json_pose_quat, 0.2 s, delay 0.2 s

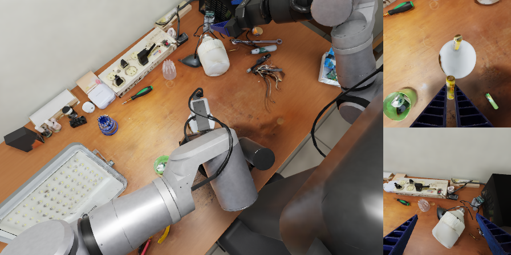R 444 -203 244, 81 16 -56, 18 -98 -2, 103. L 276 53 103, 43 -28 -86, -54 -84 0, 13. Camera 154 213 720, 24 -25 -94, -71 -70 0
{"right": {"position": [0.444, -0.203, 0.244], "rotation": [0.052, -0.880, -0.073, -0.467], "gripper": 0.103}, "left": {"position": [0.276, 0.053, 0.103], "rotation": [0.077, 0.924, -0.271, 0.258], "gripper": 0.013}}

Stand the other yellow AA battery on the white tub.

{"left": {"position": [0.289, 0.047, 0.111], "rotation": [0.142, 0.860, -0.327, 0.366], "gripper": 0.007}}
